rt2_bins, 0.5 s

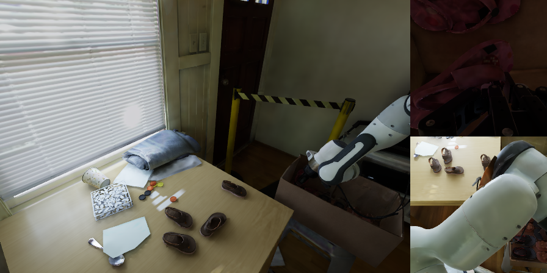R 603 -175 -35, 32 8 -95, -25 97 -1, 11. Camera 176 702 754, 73 -45 -52, -51 -86 3

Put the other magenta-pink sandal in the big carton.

0 130 127 112 128 128 128 254
